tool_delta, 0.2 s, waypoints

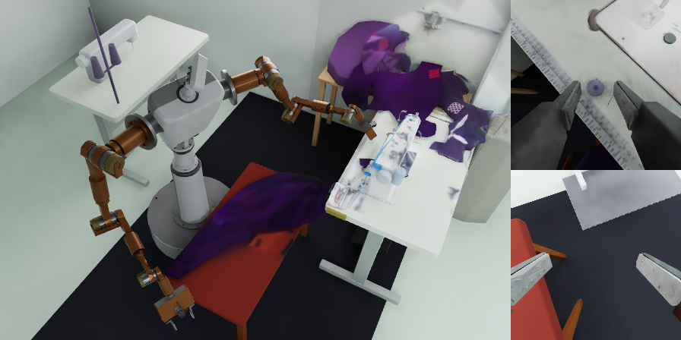R -321 1949 776, 32 85 -42, -79 -1 -62, 84. L 635 1720 1733, 52 84 17, 32 0 -95, 31. Base. Head 50 49. Camera 1763, 0 76 65, 100 0 0

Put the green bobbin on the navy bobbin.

R500500500 L495508481501501500499 B500500500 E499500
